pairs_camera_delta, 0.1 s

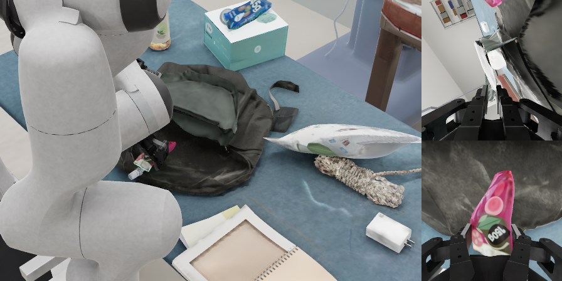R -142 41 1329, 12 60 79, 87 32 -37, 47. L -138 -153 1443, 92 36 -15, 0 39 92, 11. Camera 999, 0 -74 -68

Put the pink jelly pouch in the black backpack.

R: position x=+5 y=-12 z=+52 rotation rx=+2.9 ry=-0.2 rz=-0.5 grip=-40 | L: position x=+0 y=+0 z=+0 grip=-11
